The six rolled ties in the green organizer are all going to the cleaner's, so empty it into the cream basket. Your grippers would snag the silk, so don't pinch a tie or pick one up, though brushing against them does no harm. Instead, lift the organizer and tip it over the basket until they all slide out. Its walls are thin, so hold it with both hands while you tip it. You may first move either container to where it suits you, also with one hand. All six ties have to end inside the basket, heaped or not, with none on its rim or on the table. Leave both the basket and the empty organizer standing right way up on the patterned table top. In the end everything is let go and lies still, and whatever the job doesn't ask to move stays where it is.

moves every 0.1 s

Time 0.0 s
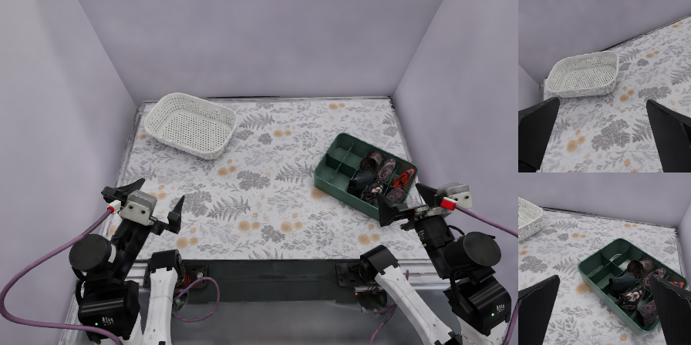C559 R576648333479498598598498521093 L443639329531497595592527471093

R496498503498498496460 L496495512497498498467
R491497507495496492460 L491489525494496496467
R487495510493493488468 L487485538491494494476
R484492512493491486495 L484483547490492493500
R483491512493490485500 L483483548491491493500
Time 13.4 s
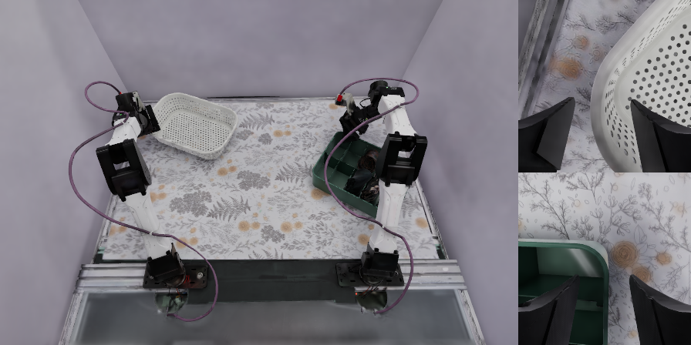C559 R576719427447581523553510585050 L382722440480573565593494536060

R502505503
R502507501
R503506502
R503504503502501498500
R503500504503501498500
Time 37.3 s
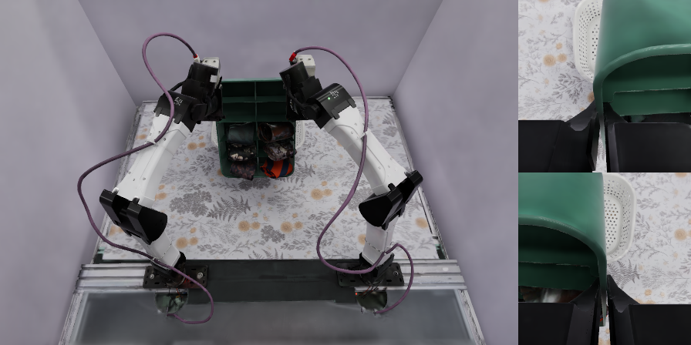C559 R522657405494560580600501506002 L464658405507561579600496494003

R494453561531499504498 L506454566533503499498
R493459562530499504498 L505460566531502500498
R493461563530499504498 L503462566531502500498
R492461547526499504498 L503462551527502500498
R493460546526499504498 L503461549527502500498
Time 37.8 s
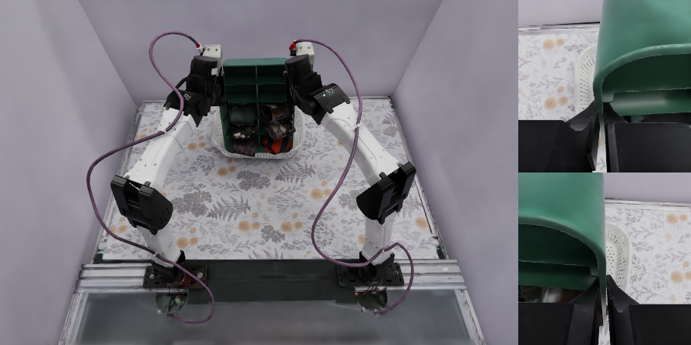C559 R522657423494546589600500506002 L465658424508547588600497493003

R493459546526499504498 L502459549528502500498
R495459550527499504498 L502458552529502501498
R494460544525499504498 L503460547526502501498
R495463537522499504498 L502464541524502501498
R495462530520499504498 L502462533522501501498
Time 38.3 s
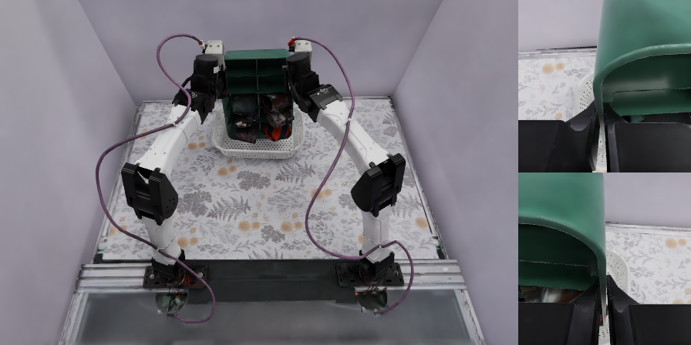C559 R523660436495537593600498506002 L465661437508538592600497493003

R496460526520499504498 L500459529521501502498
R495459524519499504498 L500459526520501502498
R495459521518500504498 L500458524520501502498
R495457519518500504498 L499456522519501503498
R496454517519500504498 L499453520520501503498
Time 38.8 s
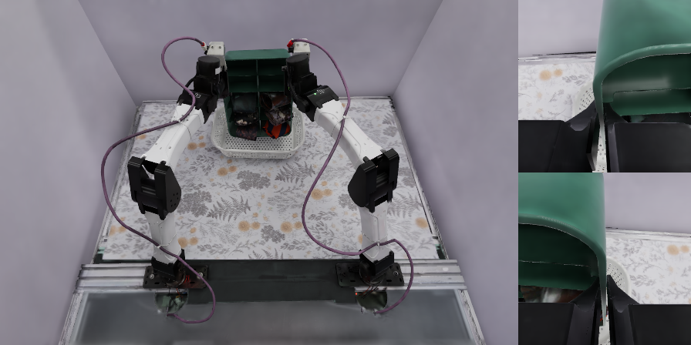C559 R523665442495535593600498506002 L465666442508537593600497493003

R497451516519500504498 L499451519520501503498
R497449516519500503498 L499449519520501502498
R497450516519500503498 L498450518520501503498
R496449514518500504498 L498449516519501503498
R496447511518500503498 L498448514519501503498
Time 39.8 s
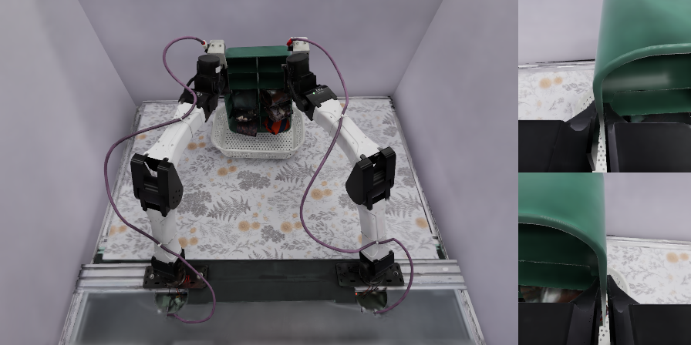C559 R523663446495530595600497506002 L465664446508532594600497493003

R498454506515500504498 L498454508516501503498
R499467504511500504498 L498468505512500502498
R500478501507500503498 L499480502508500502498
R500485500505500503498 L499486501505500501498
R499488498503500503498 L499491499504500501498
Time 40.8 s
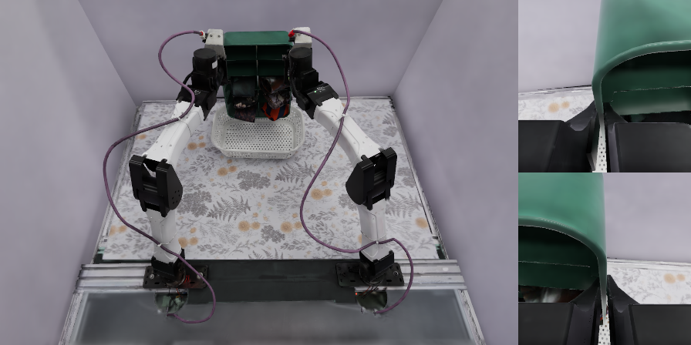C559 R522654448495519598600499506002 L465654449508519598600501491003

R500497497 L499501498
R501497497
R501498498 L501503500
R501499498 L501504500
L501504501
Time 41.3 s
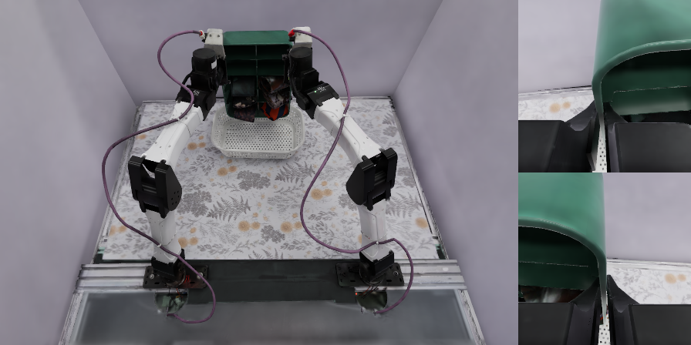C559 R522654448494519598600499506002 L465653448508519598600501491003

L500504501
L500504501
L500504501
L501504501
L500503501
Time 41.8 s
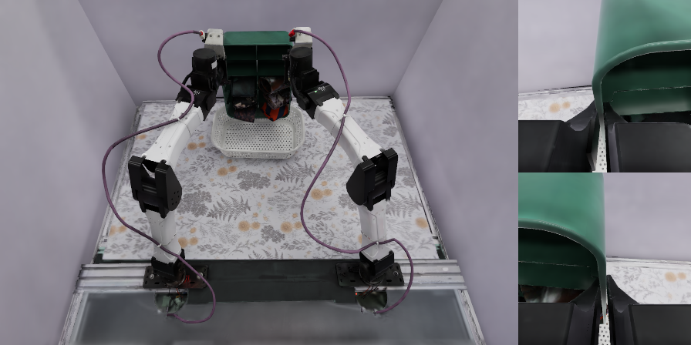C559 R522654447494520598600500506002 L465653448508519598600501491003

L500503501
R499496507505500500498 L500501508503499499498
R498493514510500501498 L500498515508500498498
R497491523516501501498 L499496524514500498498
R496492530521501501498 L498496532519500498498
R494500528520500502498 L497503531517500499498
R492509526517500501498 L496512528514500500498
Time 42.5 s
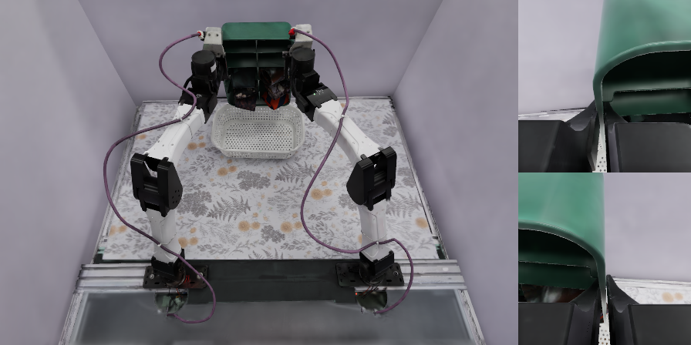C559 R523649451495505600600497505002 L465649453509502600600500491003

R492515523514499502498 L496518523511500501498
R492516521513500502498 L494519521510500501498
R493517518513500503498 L494518517509499502498
R492517513513499503498 L495519513509499502498
R494518510513499503498 L495520509508499502498
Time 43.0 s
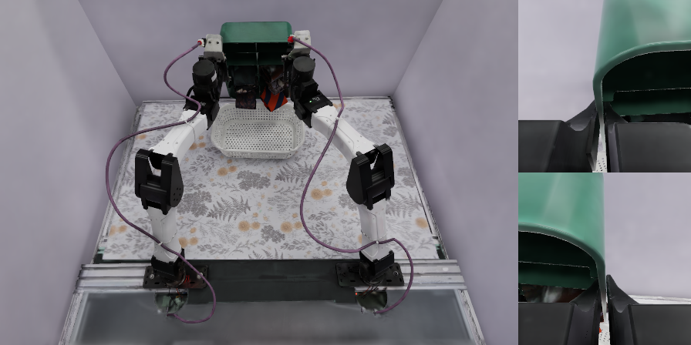C559 R522651454495493600600496505002 L465651456509490599600500491003

R495517507513499503498 L495519506508500502498
R496512504513500503498 L496515504509500501498
R497508501514500502498 L497512502510500501498
R498506497514500502498 L497510499510500501498
R499505495514500502498 L498509497510500501498
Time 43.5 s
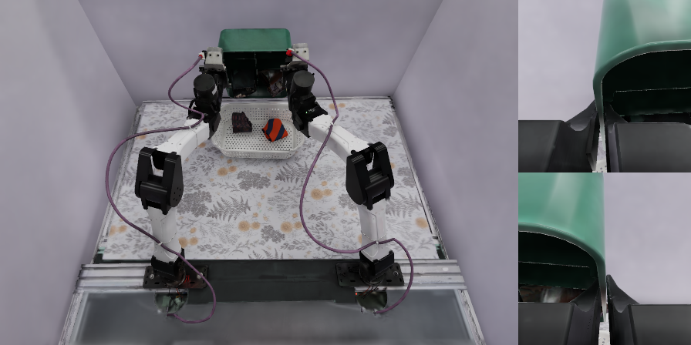C559 R521655454494483598600496505002 L464655455508480598600502493003

R499504492514501502498 L499507495510501501498
R500500490515501502498 L499504493511501500498
R501498487516501502498 L499502490512501500498
R502498485517501502498 L500502488513501500498
R502502486514501502498 L501506490509501501498
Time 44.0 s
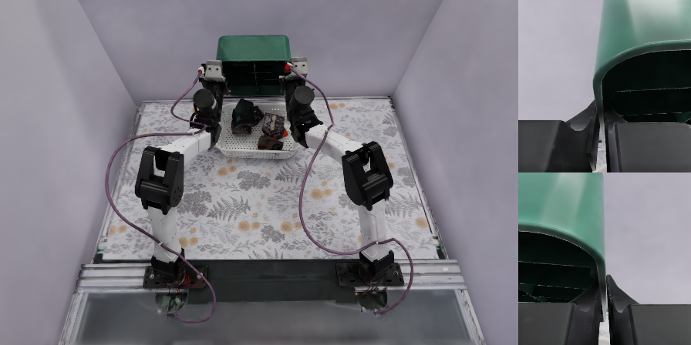C559 R520657450494471595600495505002 L463656451507467594600502493003

R502504489510501502498 L502508493506501501498
R503507492507501502498 L502510496503501501498
R503510494505501501498 L502515498
R502514495504500501498 L503519499
R502517495503500501498 L503521499
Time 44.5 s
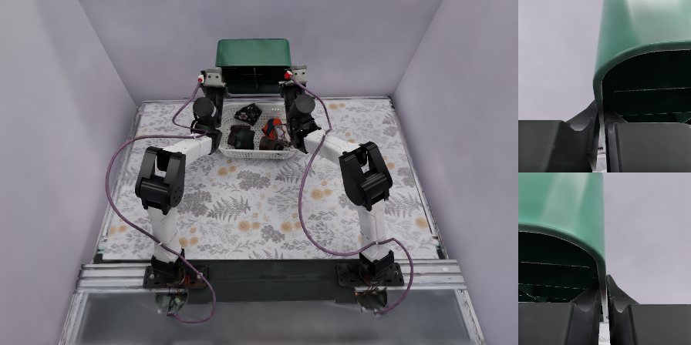C559 R520657448494464593600495505002 L463656448507461592600503494003

R502517496 L503521501498501502498
R501516497 L503521502497501502498
R501514499 L503519504496502501498
R501514500 L503519504496502501498
R501515500 L503519505496502501498
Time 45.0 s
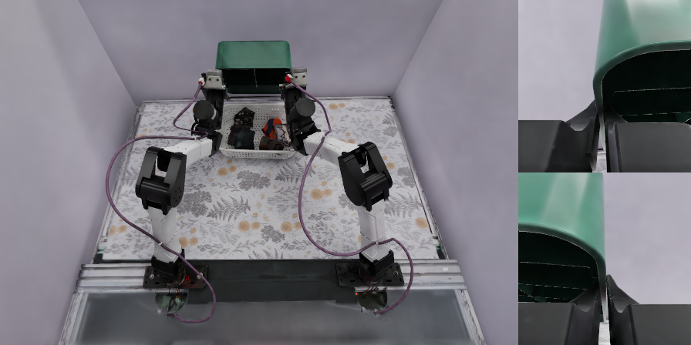C559 R520657447494462592600496505002 L463656447507459591600504494003

R501514500 L503520505495502501498
R499513501 L502520506495501501498
R499511502 L501519506495501501498
R498510503 L501518506495501500498
R499509503 L501518506495500500498
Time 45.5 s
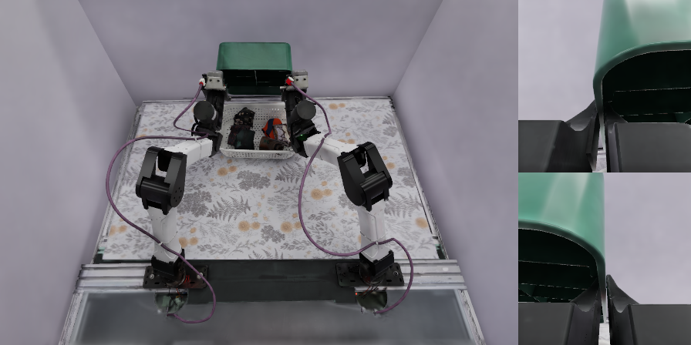C559 R521659446495462592600496504002 L464657447508460591600504493003

R498508503 L500516505496500500498
R497506502 L500514504496500501498
R497504502 L500510503497500501498
R498500501 L500507502
R499498501 L499505501
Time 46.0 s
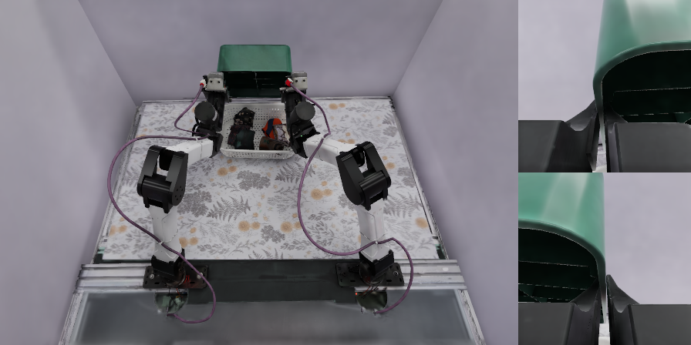C559 R521661447495463593600496504002 L464660448509461592600503492003

R498498500 L500504501
R498497500 L500504501
R499497500 L500503501
R500497500 L500502500
R499496500 L500502500
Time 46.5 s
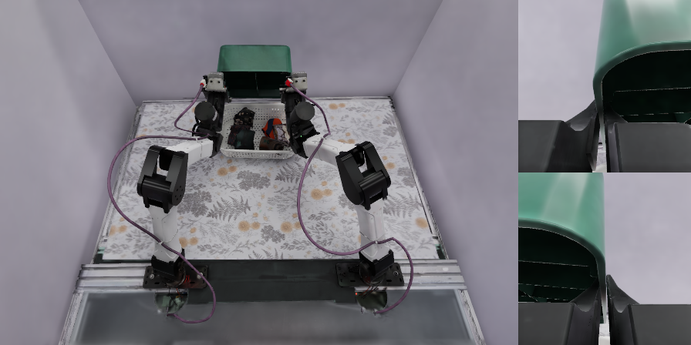C559 R521662447495464593600496504002 L464660448509462592600504492003

R499496499
R500495499
R500495499
R500495499
R499496499
R500496499
R501490493496500499498 L501496494494500501498
R502484487492500499498 L501490487489499502498
R504478476485501498498 L502484476482499503498
R507467465480502496498 L504473466479498503498
R511456451476503496498 L505461454477498503498
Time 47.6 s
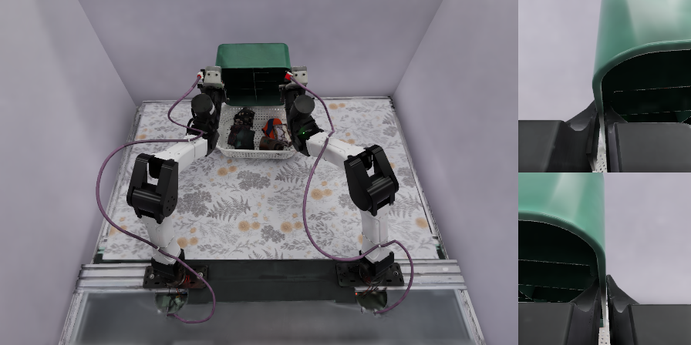C559 R520657443492475597600496507002 L462657443508478597600504493003

R516453443474504496498 L507458447476497503498
R518459437472504496498 L507462442473497504498
R519464434470504496498 L505466438472497504498
R519479436471504496498 L504480440473496504498
R518492440472504496498 L503494444474496504498
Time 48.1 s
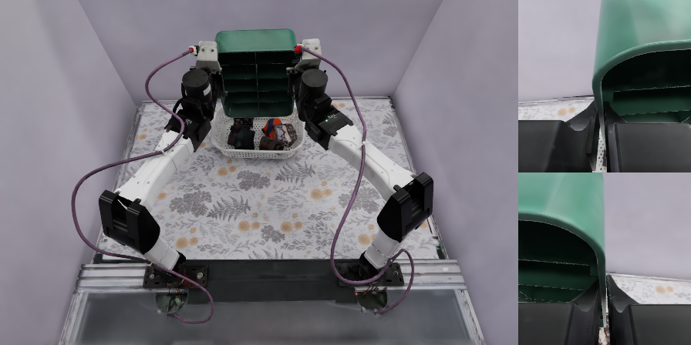C559 R523636422491499600600497509002 L465636422507501600600502493003

R519503443473505496498 L503504448475497504498
R518510457478505496498 L502511464480497504498
R519510455479505496498 L502509462481497504498
R520507451479505497498 L504507457481497504498
R521502446478504497498 L504502452481497503498
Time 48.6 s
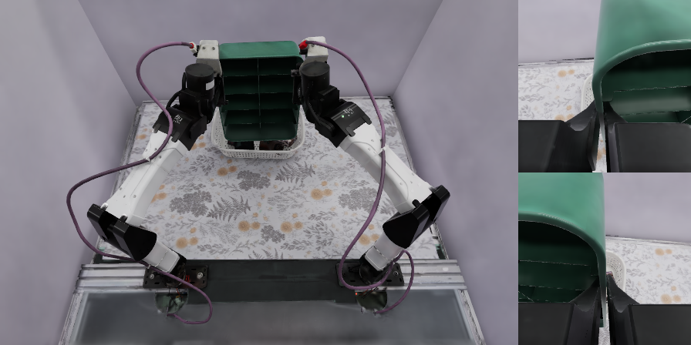C559 R524636409491522597600499510002 L467636407505525597600500495003

R522502442478504497498 L506503449480498503498
R523510441476503497498 L509511448478498502498
R523517448476504498498 L509518455478498502498
R523527451474503498498 L512528458476498501498
R520533453473502498498 L512534458475498500498
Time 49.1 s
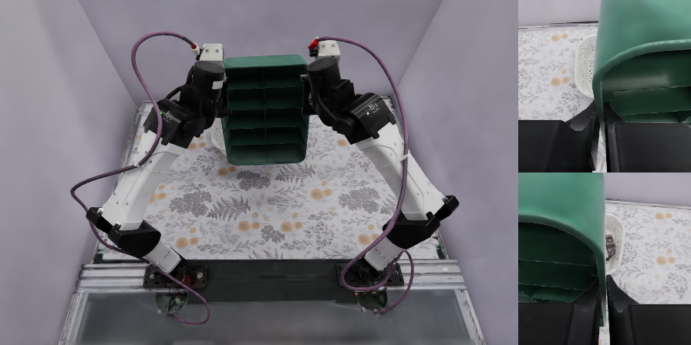C559 R529635392490542590599501511002 L471635391506544590600498495003

R515533462476502499498 L508533465478497501498
R513538465476500499498 L509537467477497500498
R512542468475499500498 L511540469476497500498
R511538473477499500498 L513537474479498500498
R512544474476499499498 L516543475477498499498
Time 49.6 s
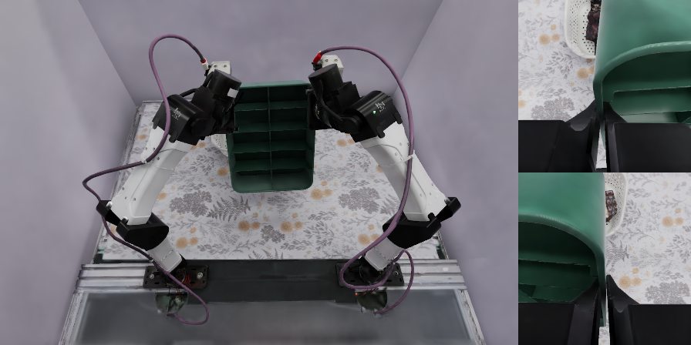C559 R532645383488562578599503512002 L475646381504564577600496498003

R511548474475498499498 L517546476477498498498
R509547477476498500498 L516544478478498499498
R512549477476498499498 L521547479477499498498
R515549478476498498498 L524548481477500497498
R515548479477497498498 L524547482479500496498
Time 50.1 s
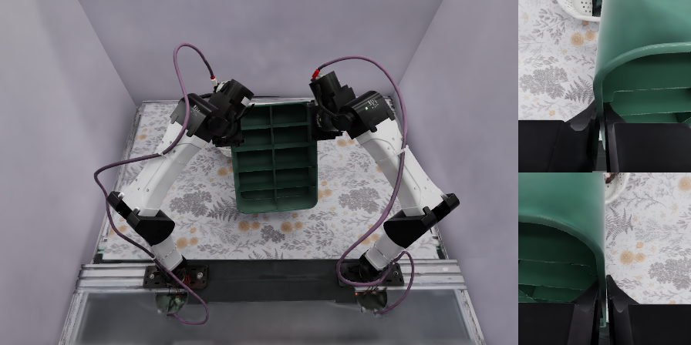C559 R534660380486578561599506515002 L477660376501580560600496503003

R516549481477497497498 L525549483478499495498
R516550483476496497498 L525549483478499495498
R516546484477496497498 L524545485479499495498
R516549487476495496498 L525547486478498495498
R514553488475495496498 L524549485476498495498
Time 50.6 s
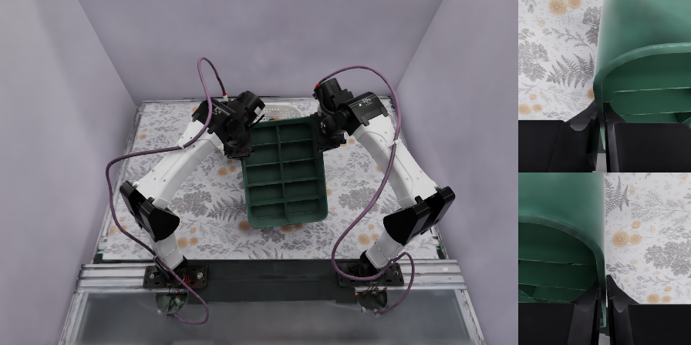C559 R540674380487589543598506516002 L483675373503590543600494507003

R513552488475494496498 L522548485477498495498
R513555489474494496498 L522549485476497495498
R514554490474494495498 L523548485476496495498
R514551489475494496498 L522545485477497495498
R516552488473494495498 L523547485476496494498
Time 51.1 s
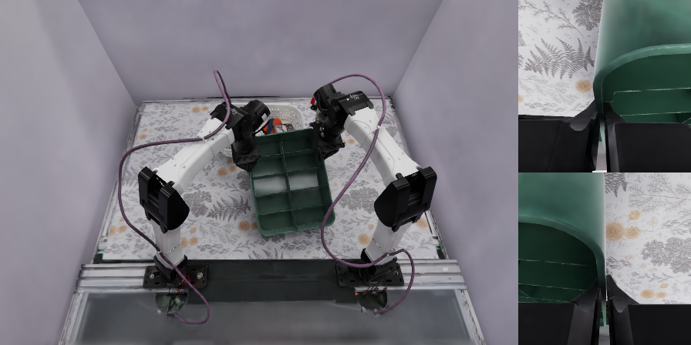C559 R544691383489597523598507520002 L487692373504597523599493514003

R517553487472493494498 L523547484475496494498
R517548485473494494498 L522542483476496494498
R517548486473494493498 L522543483476496494498
R518544487474495493498 L522541483478496493498
R518541487476495492498 L521538484479495494498
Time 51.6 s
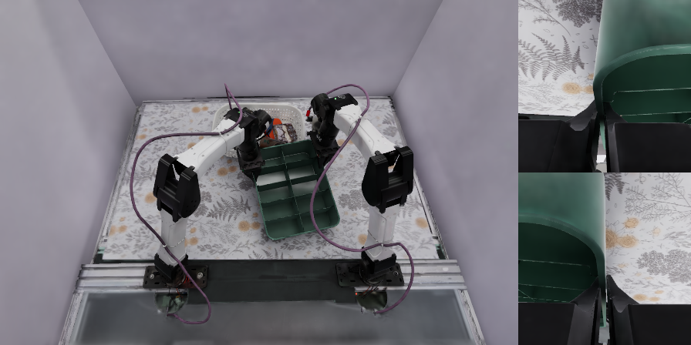C559 R547709387491600502597508524002 L490710374505600503598494521003

R516527483479496493498 L519525483483497494498
R515522481482498494498 L518520483486498495498
R513517481485498494498 L516515483488499495498
R512517482486499494498 L515516483489499495498
R512518483487499494498 L515517485490499495498
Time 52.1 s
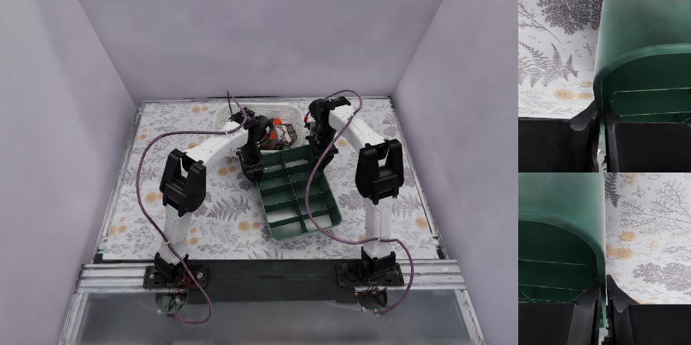C559 R548717388492600494596509526002 L492717374507600494597494524003

R512518482487500494498 L514517485491499496498
R512516481488500494498 L513515485492500497498
R512515480488500494498 L512515485493500498498
R513517478488500494498 L511516484493501499498
R513518477487500494498 L511517484493501499498
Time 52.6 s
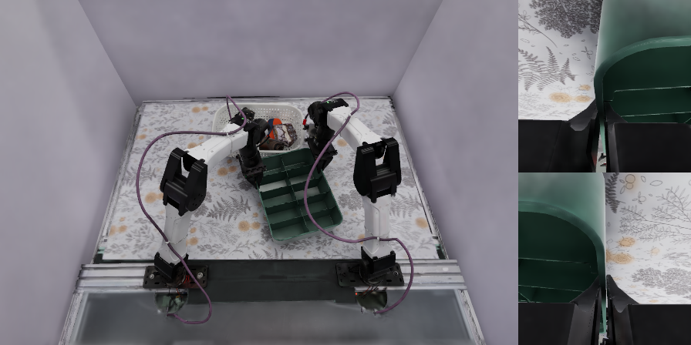C559 R548720388493599493596509526002 L492721373509599492596493526003

R513519476487501494498 L510518483493501500498
R513516476487501494498 L509515484493502500498
R513514477488501494498 L509513485493502500498
R513513476488501494498 L509513485493502500498
R513513476488501494498 L509513485493502500498
R513513476487501494498 L509513484493502500498
R513513476487501494498 L509513485493502500498
R513513476488501494498 L509513485493502500498
R513513476488501494498 L509513484493502500498
R513513477488501494498 L509513485493502500498
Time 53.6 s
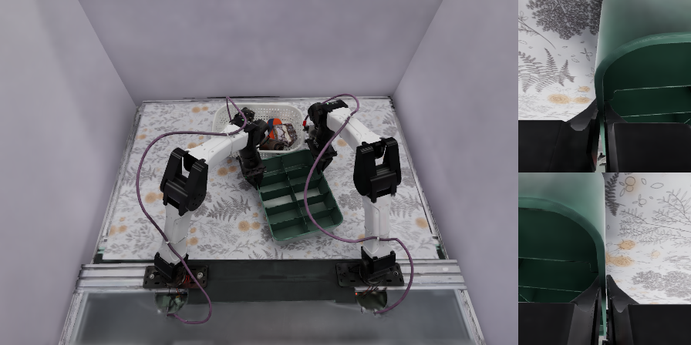C559 R548721388493599492596509526002 L492722373510599491596493527003

R513513477488500494498 L509513485493502500498
R513513477487500494498 L509513484493502500498
R513508477487501494540 L509508485493502500540
R513503477488501494540 L509503484493502500540
R513493475489501494538 L509494486496501501537
R514482470489501495507 L510482490501500500507
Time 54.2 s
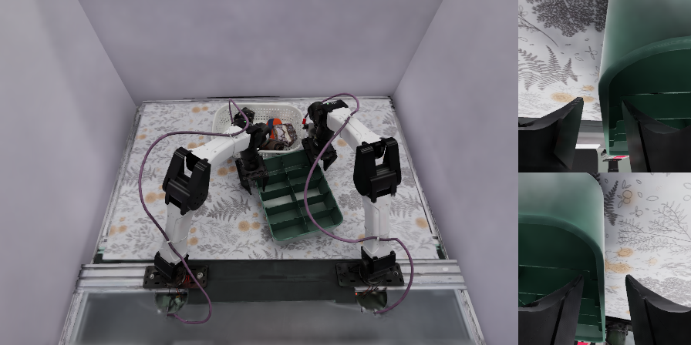C559 R547722391492600496596509527043 L492723370507599487597497525044

R514459468493501496500 L510460494506500500500
R514436467497502497500 L509440498510499499500
R514439468496502497500 L510442500510498498500
R515438465498502497500 L497447501510499498500
R518449459497502497500 L485459500508500499500
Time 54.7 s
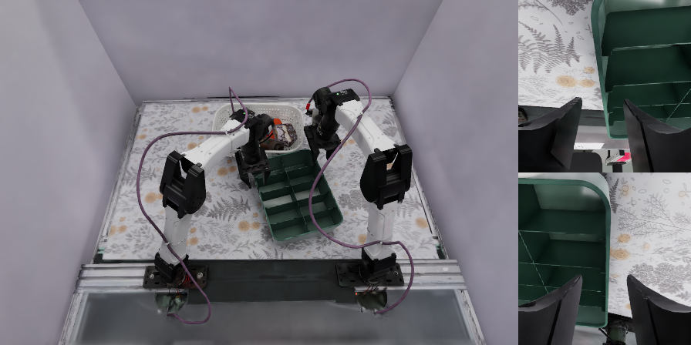C559 R547705392488599510596509527045 L492711371505600494598497522045

R520454455496503496500 L477465502507501500500
R519464457494503496500 L482470503506501499500
R520464455496503496500 L476472505507501499500
R520464454497503497500 L472474504507502499500
R521461452499503497500 L467475505507503499500
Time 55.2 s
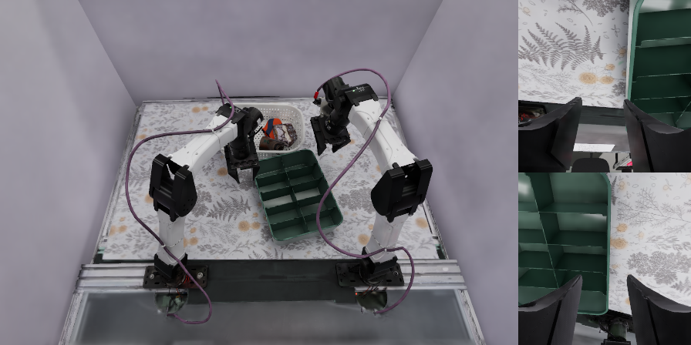C559 R549689389485596525596508527045 L482704372502600499598498519045

R520471453496503496500 L474478503506503498500
R524475450497505496500 L472479502506503499500
R526480448496507495500 L470480500506503499500
R528483447497508495500 L466480499506503500500
R528499452492508493500 L461478498507502500500
